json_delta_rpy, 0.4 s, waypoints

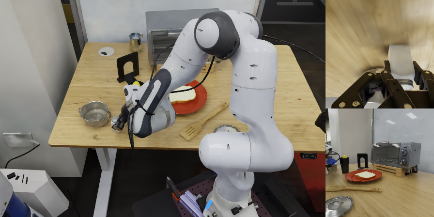R 479 247 37, 39 43 -82, -74 67 0, 39. Camera -303 399 969, 61 -29 -73, -42 -91 0

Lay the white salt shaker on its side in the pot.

{"arm": {"position": {"x": -0.9, "y": -1.0, "z": 9.4}, "rotation": {"roll": 0.0, "pitch": 0.1, "yaw": -0.1}, "grip": 0.00}}
